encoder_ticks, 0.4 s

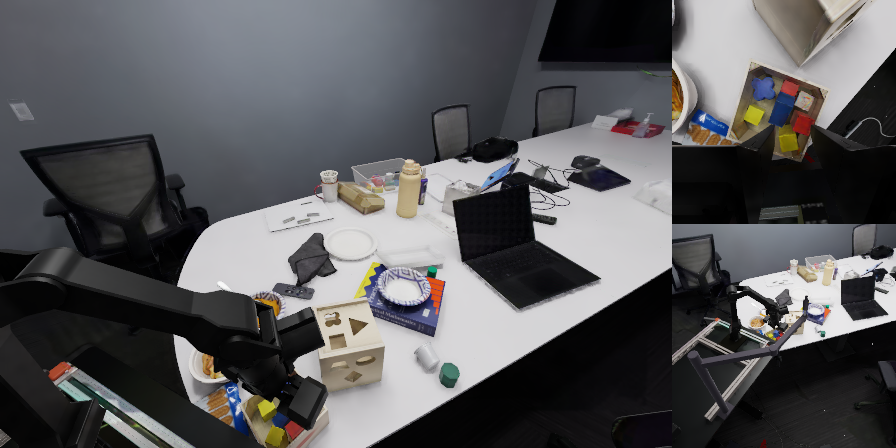R joints -47 96 51 -38 -6 -42, 215 -204 133, 16 -3 -99, -8 -100 2, 35. Camera 32 -416 667, 76 37 -54, 41 -91 -4
1517,3143,2633,1621,1985,1570,35

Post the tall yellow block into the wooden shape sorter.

1499,3197,2604,1613,2057,1428,34
